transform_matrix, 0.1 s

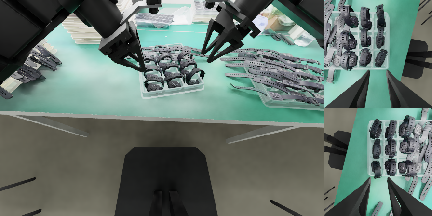R 488 -113 107, -8 41 -91, 98 20 0, 39. L 449 82 105, 8 -41 -91, -98 -19 0, 38. Base. Camera 217 24 263, 49 0 -87, 0 -100 0
right matrix: -0.182 0.980 -0.081 0.488 0.889 0.200 0.412 -0.113 0.420 0.003 -0.908 0.107; gripper: 0.039
left matrix: 0.177 -0.981 0.081 0.449 -0.890 -0.195 -0.411 0.082 0.419 0.000 -0.908 0.105; gripper: 0.038
base: 0.000 0.000 0.000

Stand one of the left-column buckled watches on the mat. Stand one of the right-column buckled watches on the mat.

right matrix: -0.184 0.980 -0.081 0.488 0.889 0.201 0.412 -0.113 0.419 0.004 -0.908 0.107
left matrix: 0.177 -0.981 0.082 0.449 -0.890 -0.195 -0.412 0.082 0.420 0.000 -0.908 0.105
base: 0.008 0.000 0.000
